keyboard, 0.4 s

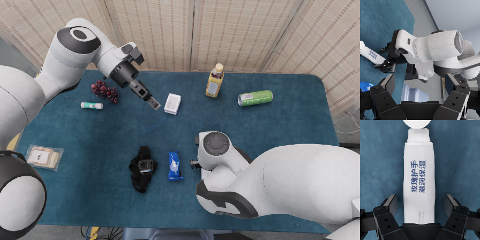R 108 856 151, 4 100 0, 100 -4 6, 66. L -75 578 288, 71 36 -60, 8 -89 -44, 70. Camera 880, 0 92 38, 100 0 0

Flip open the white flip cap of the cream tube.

R> r61 x1 L> x1
